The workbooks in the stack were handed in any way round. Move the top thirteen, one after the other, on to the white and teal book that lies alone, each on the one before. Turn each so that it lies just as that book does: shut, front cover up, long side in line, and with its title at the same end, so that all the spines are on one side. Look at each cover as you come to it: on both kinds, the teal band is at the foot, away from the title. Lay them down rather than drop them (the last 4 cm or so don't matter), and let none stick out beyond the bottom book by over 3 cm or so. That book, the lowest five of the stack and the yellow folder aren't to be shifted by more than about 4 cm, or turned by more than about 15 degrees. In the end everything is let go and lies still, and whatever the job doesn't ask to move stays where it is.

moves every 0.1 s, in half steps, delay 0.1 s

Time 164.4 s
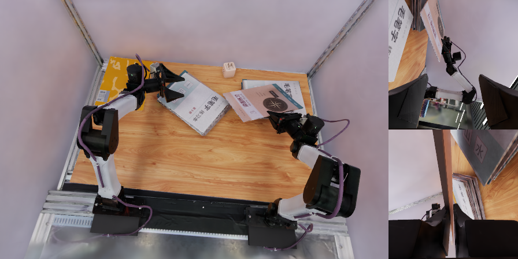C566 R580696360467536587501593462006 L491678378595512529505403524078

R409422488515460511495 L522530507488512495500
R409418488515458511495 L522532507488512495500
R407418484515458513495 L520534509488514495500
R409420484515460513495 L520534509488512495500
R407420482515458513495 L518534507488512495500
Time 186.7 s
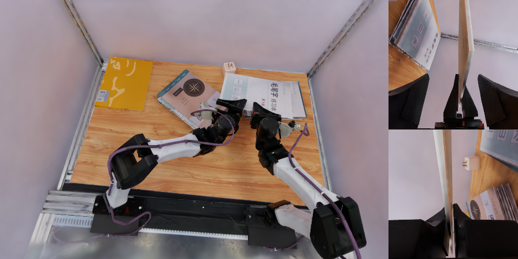C566 R564677358524525594499597474005 L548679356539526588504404526066

L505478514498500494460
L503480512498500496460
L501480512498498496466
L501480514500498496476
R498492502 L499486512498498498490
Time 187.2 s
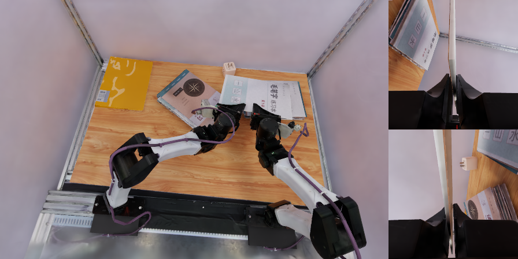C566 R565678357524527593498596473005 L549677356541525588502404526005

R498488504 L498490510
R498490502 L498490510
R498490502 L498492508
R498492498502498496521 L496494508
R496490494502498496521 L496496506
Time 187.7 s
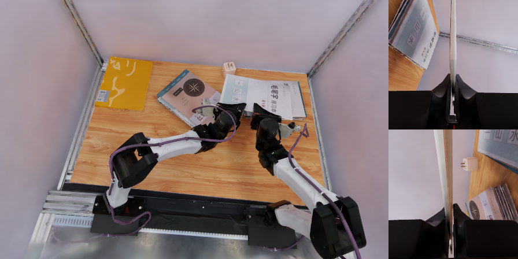C566 R565678357525526593498596474006 L550677357541527587504404528005

R488484466502498498538 L496496506
R483484437498500500522 L500486502504498494496
R485490433498502500514 L502484500504498494496
R491504422492504498516 L488484501506512494496
R495512422490508498515 L470490503508524496496
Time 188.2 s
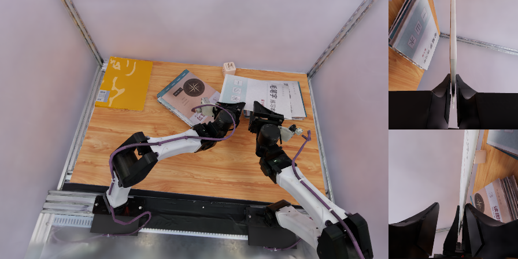C566 R561670350521520596500598479047 L549677358541527587503404528005

R499524436488508499511 L468494501506524498496
R510560462474502495500 L448482506508524494496
R522602491458498492500 L446442506513524485496
R520626505445492488500 L436426505515528479496
R510612502452490492500 L456414500517524477496
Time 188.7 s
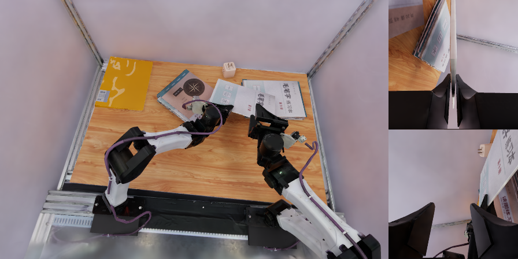C566 R560666343520520596497598480059 L537690362547536581515407533005

R516602507454488496507 L454412504519524475496
R527590513454490500507 L454420502519526477496
R545590522452494500505 L442432503517530479496
R529580513458492500500 L458432496517526481496
R524584509458490500505 L454430500519524481496
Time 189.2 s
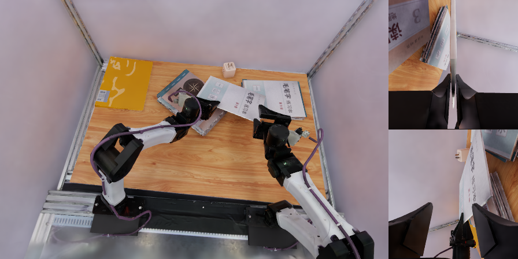C566 R567676348517536592497593464066 L522691369553536577515407534005

R526588509456488500505 L454430498521526481496
R543592516452492500500 L446432496521530481496
R532580509458492500500 L462430492521528483496
R528580505456490502500 L454430498521526483496
R528582503456490504500 L456434496521528485496
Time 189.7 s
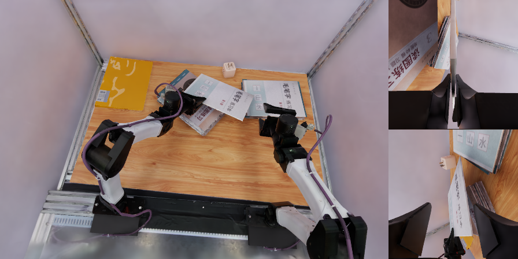C566 R573684352514550586498587450070 L509692374558536573515407533005

R540588510452492504500 L446438496521532485496
R532582501456494504500 L462440490519528487496
R528582495454492504508 L456444494519526487496
R528580495454492506508 L458452494520528489496
R538584500452492506506 L450458496518530489496
